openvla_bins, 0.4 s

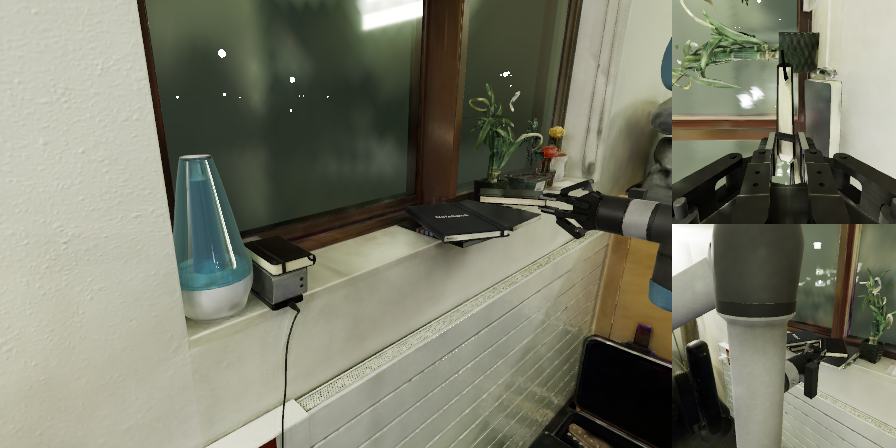R 484 -47 887, -61 -22 77, 3 96 29, 17. Camera 288, -2 -95 -30

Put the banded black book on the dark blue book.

128 127 127 128 128 128 0
